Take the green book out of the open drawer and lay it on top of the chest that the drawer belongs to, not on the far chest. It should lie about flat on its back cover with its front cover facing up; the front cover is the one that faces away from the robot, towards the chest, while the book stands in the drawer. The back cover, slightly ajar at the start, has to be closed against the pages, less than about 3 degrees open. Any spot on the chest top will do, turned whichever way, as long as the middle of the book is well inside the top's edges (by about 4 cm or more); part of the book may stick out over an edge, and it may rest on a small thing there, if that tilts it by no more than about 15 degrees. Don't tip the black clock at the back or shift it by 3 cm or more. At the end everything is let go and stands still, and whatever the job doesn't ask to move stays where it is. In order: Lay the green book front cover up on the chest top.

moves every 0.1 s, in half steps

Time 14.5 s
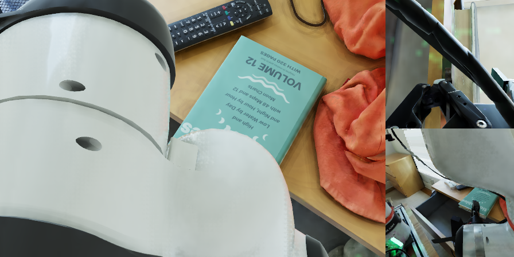C569 R510704324498519598510402519061e480578280

R500542514472500514533
R498538510474500512523
R494532501478502511515
R491526493480502509507
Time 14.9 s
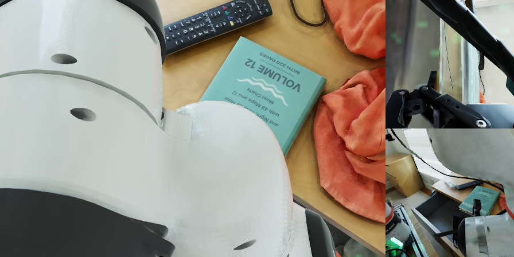C569 R510708326496526596514405526089e479578283

R470524469483502507500
R452522454485502506500
R443518449487502504500
R435514447488500502500
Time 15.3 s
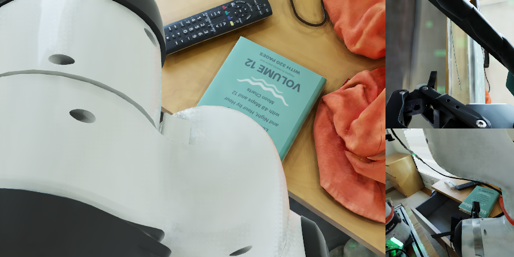C569 R508709323498528596517406528089e479577282

R435508449490498500500
R438504456490496500500
R443502461490494500500
R447500465490494498500
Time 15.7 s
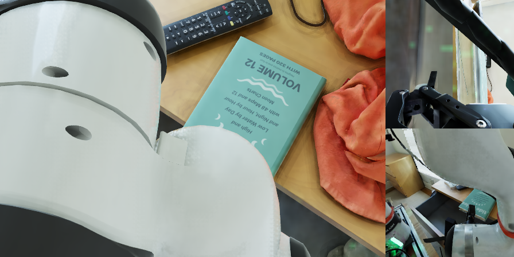C569 R504710319499529596519406529089e478576280

R450500470492494499500
R452502472492494499500
R454502473492494499500
R454502473492494499500
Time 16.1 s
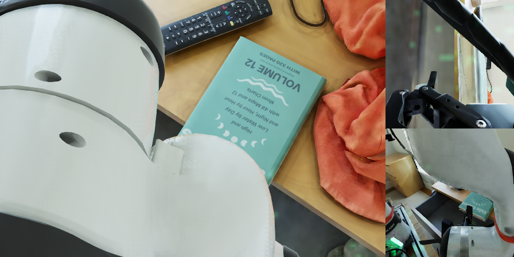C569 R501710316499529596518406529089e478576279

R458502473492494499500
R463500478492494499500
R467500481492494499500
R468500483492492499500
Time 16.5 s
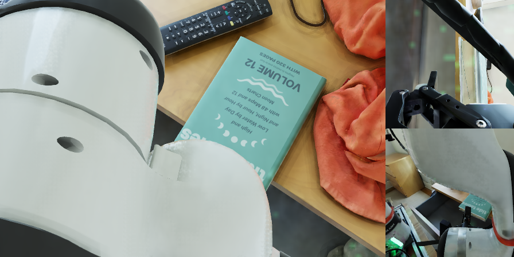C569 R499709315499529596518406529089e477575279

R468502483492492499500
R470502483492492499500
R476504486492496501500
R483504491494498501500
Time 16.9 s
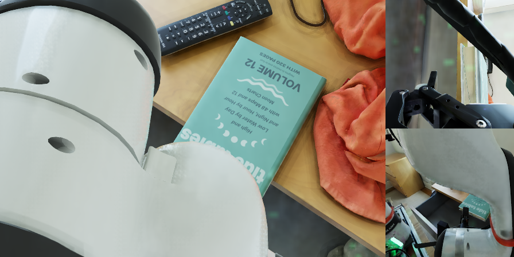C569 R496709313497531595517407531089e477574278

R490504496
R496504501
R500504502
R502504502
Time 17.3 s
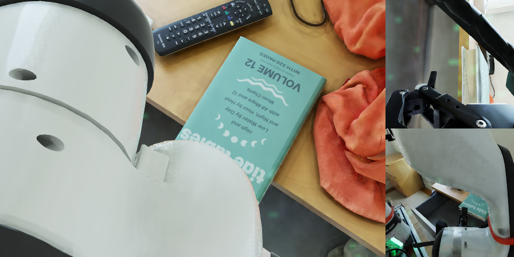C569 R495709313497532595517407532089e476573278

R502504502
hold
hold
R504502499
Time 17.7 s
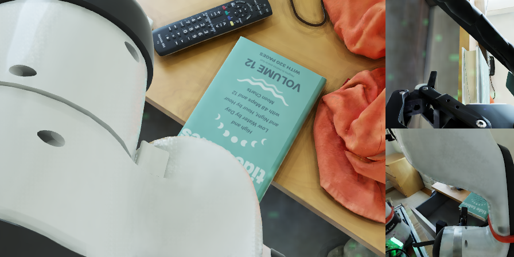C569 R495709313496533594517407533089e476573279

R504502499
R504502499
hold
hold
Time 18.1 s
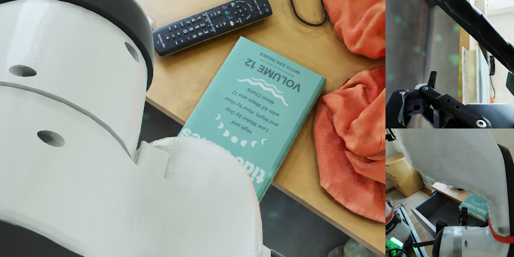C569 R495709313496533594517407533089e476573279

hold
hold
hold
hold
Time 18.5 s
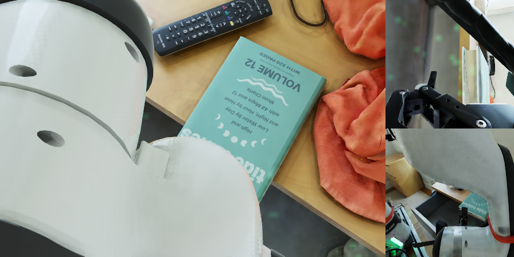C569 R495709313496533594517407533089e476573279

hold
hold
hold
hold
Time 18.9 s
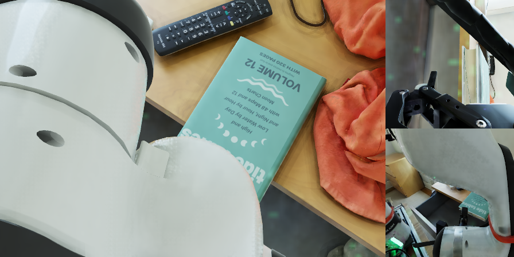C569 R496709313496533594517407533089e476573279

done
